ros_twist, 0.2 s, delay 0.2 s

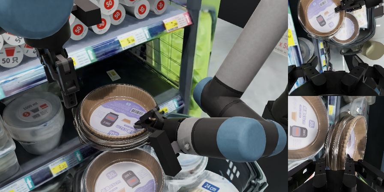R 157 34 127, 83 13 -55, 54 8 84, 35. L 196 199 317, -1 -1 -100, -100 8 1, 85. Camera -233 337 649, 61 -48 -63, -61 -79 0

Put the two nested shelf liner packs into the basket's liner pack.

right_twist: {linear: {x: -0.103, y: 0.046, z: -0.022}, angular: {x: 0.02, y: -0.01, z: 0.22}}
right_gripper: {position: 0.000}
left_twist: {linear: {x: 0.000, y: 0.000, z: 0.000}, angular: {x: 0.00, y: 0.00, z: 0.00}}
left_gripper: {position: 0.085}
